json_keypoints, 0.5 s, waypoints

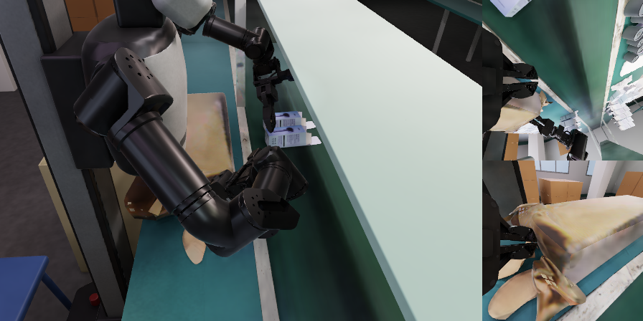R 119 30 80, -56 49 -67, 61 -29 -73, 0. L 361 302 149, 1 -78 -62, -47 -55 69, 3. Camera 181 -809 818, 6 81 -58, 100 -7 0
{"right": {"points": [186.1, -28.4, 159.9, 112.5, 33.4, 87.3, 124.7, 27.5, 72.6]}, "left": {"points": [360.8, 395.8, 223.5, 356.1, 295.6, 156.7, 366.9, 308.0, 141.1]}}

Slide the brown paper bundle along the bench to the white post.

{"right": {"points": [186.2, -7.1, 175.0, 112.6, 61.4, 108.5, 125.8, 55.9, 91.8]}, "left": {"points": [360.8, 396.0, 223.5, 355.9, 295.5, 157.0, 366.9, 308.4, 140.9]}}
